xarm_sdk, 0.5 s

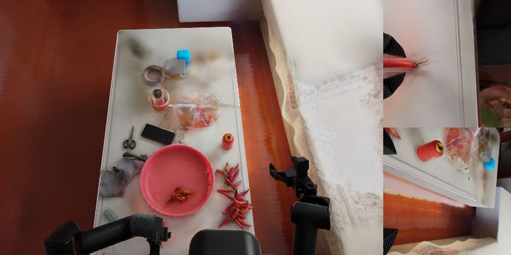R 480 -328 213, 79 23 -57, 27 -96 -1, 94. L 194 205 44, -1 1 -100, 7 100 1, 21. Camera 68 58 1440, 43 -1 -90, -3 -100 -1
right.set_servo_cartesian([480.3, -328.3, 212.8, -178.8, -55.6, 14.4])
right.set_gripper_position(850)
left.set_servo_cartesian([193.7, 205.2, 44.1, 179.5, -0.6, 175.8])
left.set_gripper_position(185)

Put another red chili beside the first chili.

left.set_servo_cartesian([286.2, 181.1, 90.4, 180.0, -1.2, 152.5])
left.set_gripper_position(286)
